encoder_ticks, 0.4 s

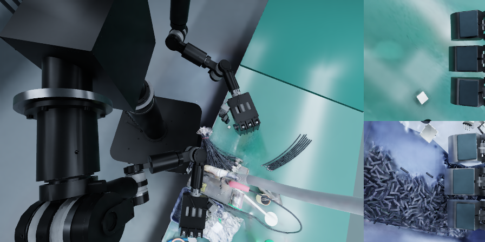R joints 105 -91 -93 -49 101 -106 -68, 359 -447 17, 0 16 -99, 57 81 14, 27, tips -111 -69 128, -99 -99 125, -75 -117 125, -53 -136 119. L joints -88 -95 -101 75 -81 -48 -64, 458 -1 71, 0 12 -99, 92 -38 -5, 29, tips -112 68 129, -100 102 127, -77 121 127, -53 138 119. Torso joints 43. Base. Camera 252 -312 920, -6 31 -95, 98 19 0
3247,1008,985,1495,3197,842,1276,27,-111,-69,128,-99,-99,125,-75,-117,125,-53,-136,119,1052,962,901,2901,1124,1505,1314,29,-112,68,129,-100,102,127,-77,121,127,-53,138,119,43,0,0,2048

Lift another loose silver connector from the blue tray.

3250,1008,985,1510,3200,844,1288,26,-110,-69,128,-99,-99,124,-75,-117,125,-53,-136,119,1052,962,901,2901,1124,1505,1314,28,-113,68,129,-100,102,127,-77,121,127,-53,138,119,43,0,0,2048
